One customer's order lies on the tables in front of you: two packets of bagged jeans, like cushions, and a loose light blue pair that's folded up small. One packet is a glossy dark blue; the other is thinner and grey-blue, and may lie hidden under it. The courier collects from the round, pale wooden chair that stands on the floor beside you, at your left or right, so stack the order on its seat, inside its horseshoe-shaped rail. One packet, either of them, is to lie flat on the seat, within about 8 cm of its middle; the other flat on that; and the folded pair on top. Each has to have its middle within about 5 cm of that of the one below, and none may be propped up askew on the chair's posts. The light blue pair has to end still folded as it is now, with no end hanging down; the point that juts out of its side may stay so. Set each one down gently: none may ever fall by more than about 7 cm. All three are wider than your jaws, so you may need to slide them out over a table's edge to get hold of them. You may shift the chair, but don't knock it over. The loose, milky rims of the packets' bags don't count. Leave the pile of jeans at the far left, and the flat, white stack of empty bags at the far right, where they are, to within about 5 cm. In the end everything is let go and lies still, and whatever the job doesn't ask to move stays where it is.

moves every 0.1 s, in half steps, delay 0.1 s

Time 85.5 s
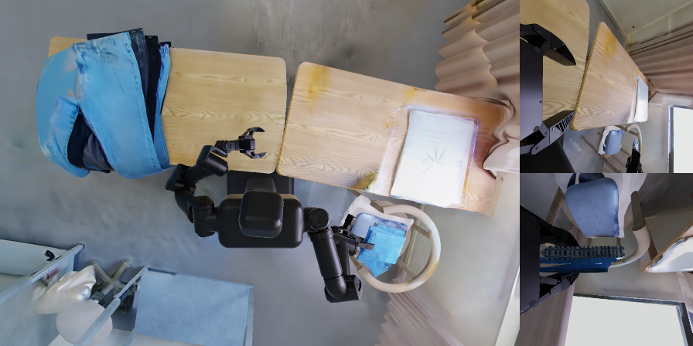C598 R648883104589534469532406489046e582785093 L511868239580559507508500400095e408861185

R545532487501500504490
R543534487501500504490e536516512
R541536490503500504490e536518512
R537540488
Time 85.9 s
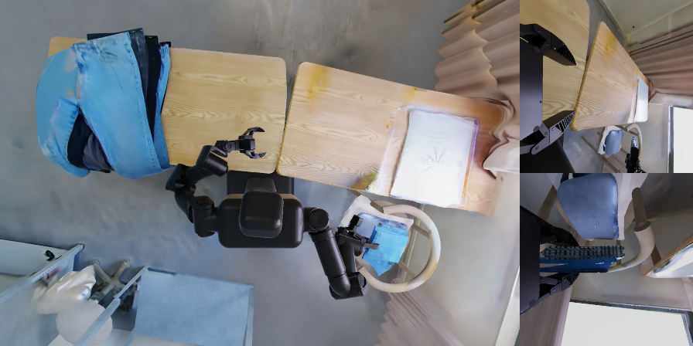C598 R655889102588536470534407488046e587788094 L511868239580559507508500400095e408861185

R532542485501500504490
R531544489
R529544489
R527546490500500502490
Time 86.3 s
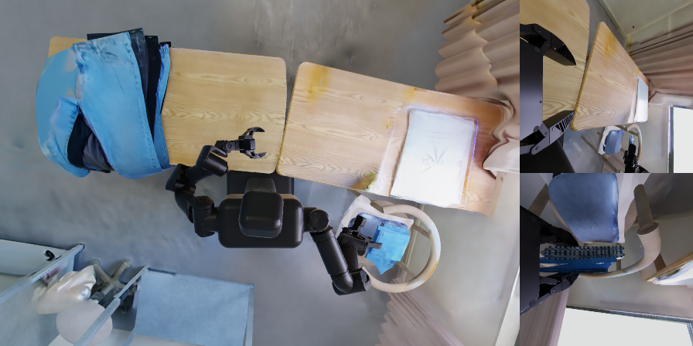C598 R663899100587539470537408488046e592795096 L511868239580559507508500400095e408861185

R525548490
R525550490500502502490
R521552493
R521552493
